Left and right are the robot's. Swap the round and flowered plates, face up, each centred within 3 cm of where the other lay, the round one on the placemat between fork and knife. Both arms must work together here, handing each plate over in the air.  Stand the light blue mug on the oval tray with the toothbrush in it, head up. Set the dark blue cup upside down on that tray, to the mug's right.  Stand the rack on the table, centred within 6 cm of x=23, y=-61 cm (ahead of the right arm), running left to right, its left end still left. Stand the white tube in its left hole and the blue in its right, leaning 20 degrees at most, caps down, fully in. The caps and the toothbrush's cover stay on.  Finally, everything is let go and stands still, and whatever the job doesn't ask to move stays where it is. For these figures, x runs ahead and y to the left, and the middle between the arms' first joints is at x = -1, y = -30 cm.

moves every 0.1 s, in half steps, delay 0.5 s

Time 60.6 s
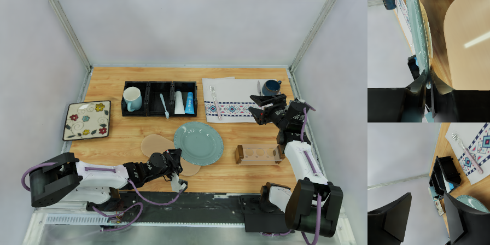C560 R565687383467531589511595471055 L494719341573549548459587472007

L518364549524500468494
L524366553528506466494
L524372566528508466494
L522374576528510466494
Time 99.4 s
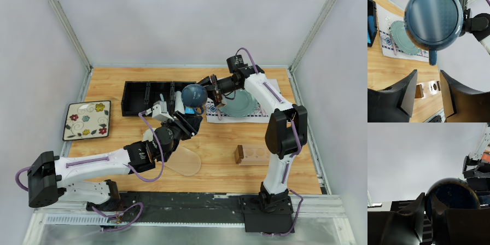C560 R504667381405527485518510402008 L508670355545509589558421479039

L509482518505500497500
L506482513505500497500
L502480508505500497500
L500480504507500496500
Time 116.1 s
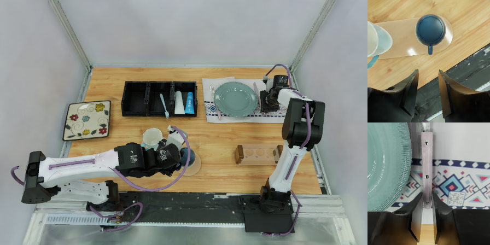C560 R595739406498588547600500503014 L486700324538576553582499443035

R502498504501508502490 L499504498
R501500502501508502490 L499504498
R501500502500506500490 L499504498
R502500504500506500490 L497504499
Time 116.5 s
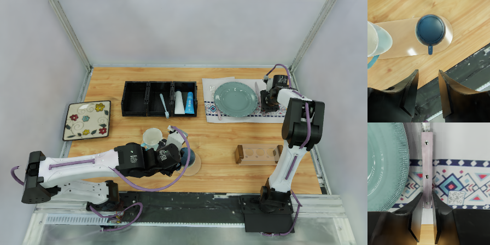C560 R596739406501589546600500499014 L486700324538576553582499443035

R502498504500506500490 L497504499
L499504498
L499504498
hold
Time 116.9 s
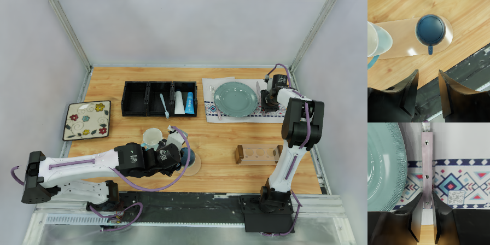C560 R596739407502589546600500495014 L486700324538576553582500443035

hold
hold
hold
R499500498500500500514
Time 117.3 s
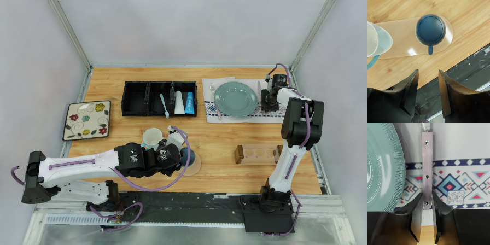C560 R596738407504588547600500492014 L486701324537576553582500443035

R499500498500500500513
R499500498500500500512
hold
hold
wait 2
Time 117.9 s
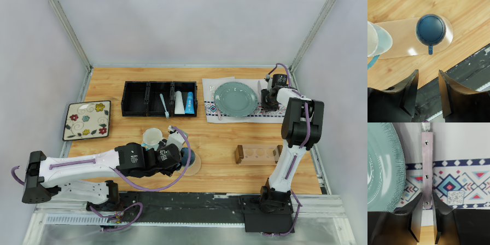C560 R596738407504588547600500492025 L486701324537576553582500443035

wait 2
R500478491
R499454485
R497418477
R498380470
R497350472
R499342471
R471376478508508503495
R445416483509516509495
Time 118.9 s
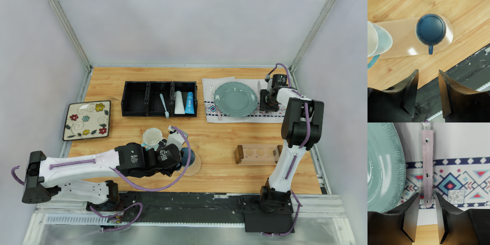C560 R596738405503590544600500492026 L486701324537576553582500443035

R441454484506516508500
R431480496511520513500
R433498504516526514500
R437504509520528514500
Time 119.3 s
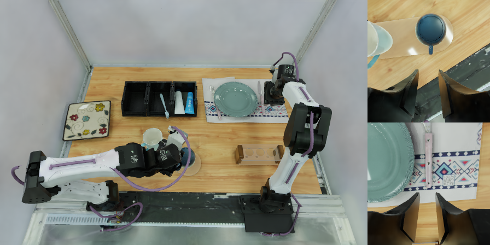C560 R595716405504587550600500491025 L486701324537576553582500443035

R427500518527530518500
R424490526535532521500
R435482527534530519500
R430476526536530523500
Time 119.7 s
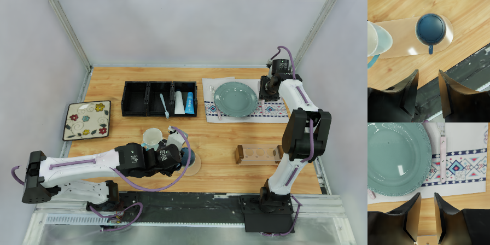C560 R584713404504585552599505485021 L486701324537576553582500443035

R428474526537530526500
R441476520534526523500
R435474517534526528500
R430470517536528531500
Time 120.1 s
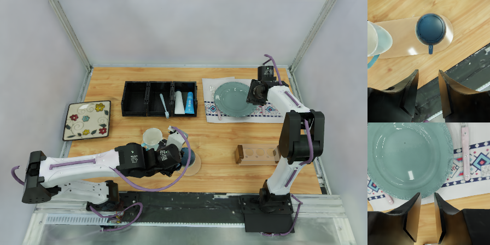C560 R571717405503582558596515475021 L486701324537576553582500443035

R444468514531524527500
R436466507532524533500
R436462505534526537500
R453466503530522530500
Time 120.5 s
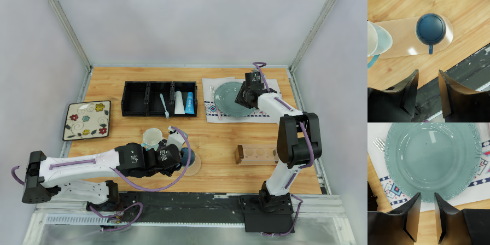C560 R560718406501575566590528467021 L486701324537576553582500443035

R442462500530520534500
R440458501533522540500
R434456488532524547500
R426452481532522551500
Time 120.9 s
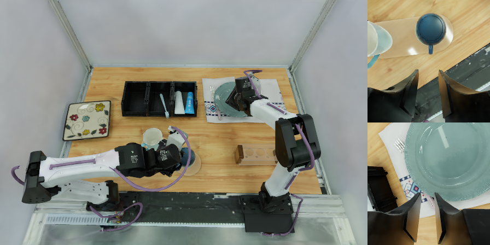C560 R549718405498568573582543462021 L486701324537576553582500443035

R429446479532522556500
R437442480533522557500
R443440475531522558500
R447438470529520559500
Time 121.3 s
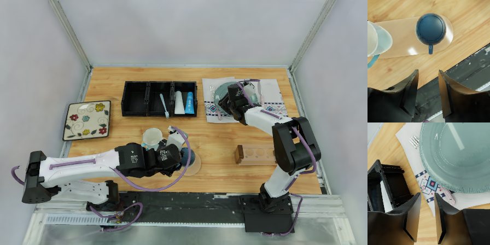C560 R538718403494560580571558461021 L486701324537576553582500443035

R455436467526520561500
R460434464525518564500
R464442462523516565500
R465450461520514564500
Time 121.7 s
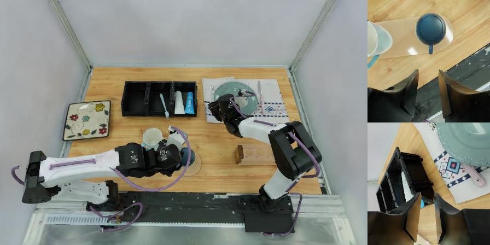C560 R526715397486550585553577463021 L486701324537576553582500443035

R465480475518512556500
R464506491517512547500
R471532510511510532500
R483548515507508519500
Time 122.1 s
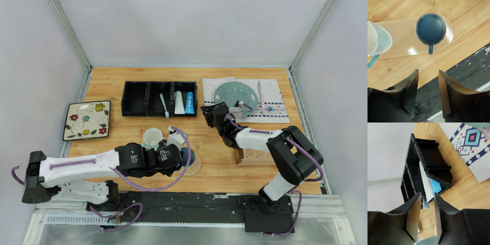C560 R518711389480539590529590467021 L486701324537576553582500443035

R493534517509508513500
R494516519510506511500
R494506514511504508500
R494502514510502506500
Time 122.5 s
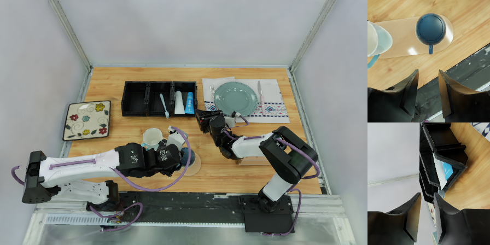C560 R510714386475531592508595470021 L486701324537576553582500443035

R492498515510502506500
R492500515509502505500
R491500513507502505500
R491500513506502504500
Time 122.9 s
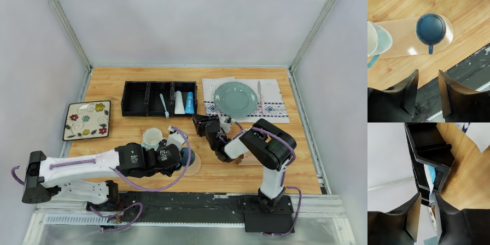C560 R509722387476531592505595470021 L486701324537576553582500443035

R491502513506502504500
R493500512506502504500
R495498509505502502500
R499492507505502502500
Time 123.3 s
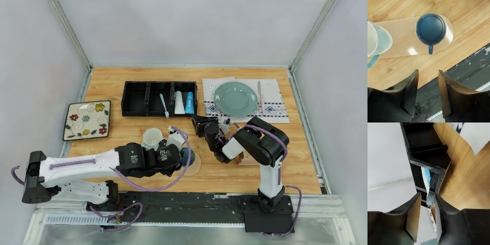C560 R508725388476529593504596471021 L486701324537576553582500443035

R498488505506502504500
R499488507505502502500
R499490507505502502500
R498494505
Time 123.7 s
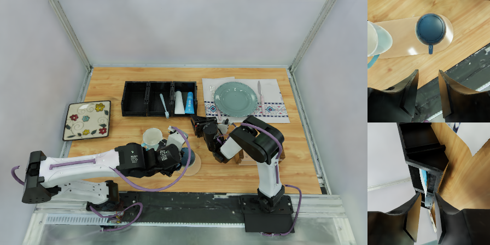C560 R507726389476529593503596471021 L486701324537576553582500443035

R500496504
hold
hold
hold
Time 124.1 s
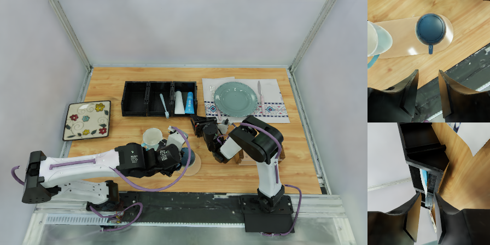C560 R507725389476527593502596472021 L486701324537576553582500443035

hold
hold
R495504509
R490506516502502499500
